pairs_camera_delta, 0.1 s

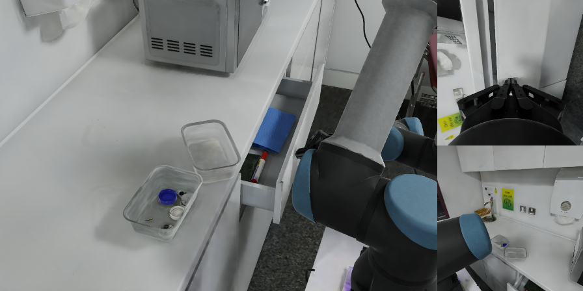R 227 22 1345, -83 18 52, 45 77 45, 1. Camera 786, 0 -77 -64

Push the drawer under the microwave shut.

position x=-40 y=-6 z=+11 rotation rx=+0.6 ry=-1.6 rz=+1.9 grip=-1
